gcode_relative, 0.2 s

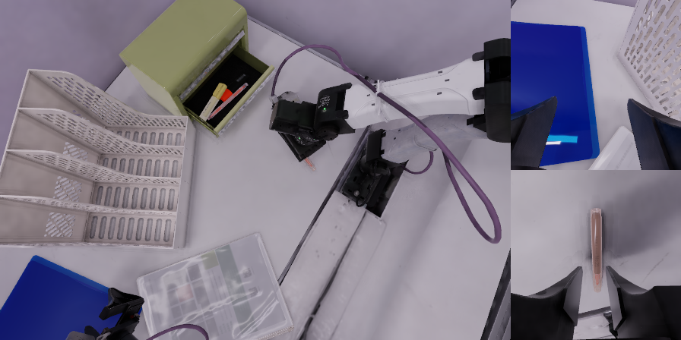R 176 -243 30, 22 -9 -97, -37 -93 0, 30. L 359 320 96, 98 2 -19, 5 -99 12, 87. Camera 150 21 736, 14 -21 -97, -85 -53 -1

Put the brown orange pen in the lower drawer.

T1 G91 G1 X1.3 Y-0.2 Z-5.1
